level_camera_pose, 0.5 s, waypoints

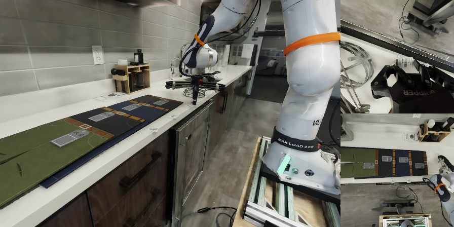R 167 317 996, 1 100 0, -19 0 -98, 58. Camera 523, 1 37 93, 100 -3 0
R542579499501600500481500402058

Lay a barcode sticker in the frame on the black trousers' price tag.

R542578498500600500481500402032
